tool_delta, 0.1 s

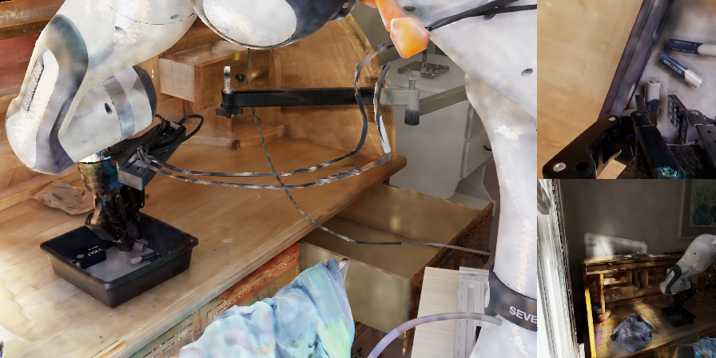R -217 507 917, 13 97 20, -32 23 -92, 28. Camera 715, 0 40 91, 100 0 0

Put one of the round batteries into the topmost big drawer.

R488498512500498500499
